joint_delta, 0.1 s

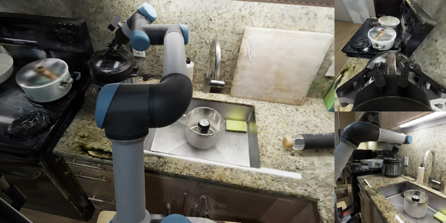R joints -169 -59 60 -103 -44 -79, 673 449 289, 0 73 -68, 100 6 7, 53. Camera -195 -13 849, 68 14 -72, 20 -98 -1

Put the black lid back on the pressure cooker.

R478486483555507470531
